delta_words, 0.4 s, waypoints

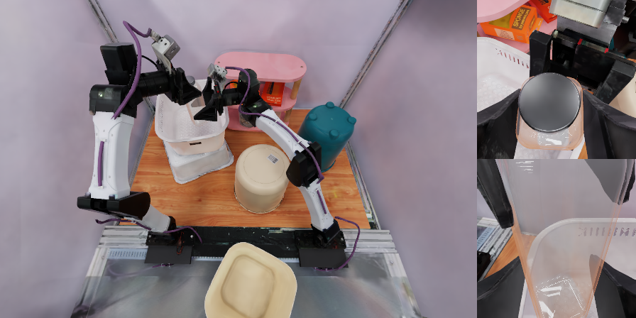R -155 475 480, -96 -8 -25, -25 3 97, 60. L -147 388 488, 75 27 61, 63 -1 -78, 51. Camera 859, -1 86 51, 100 2 0

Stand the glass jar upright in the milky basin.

R left 1 up 6 near 1 tipaway 1 tipleft 1 open 25 L left 2 down 2 tipaway 0 close 41
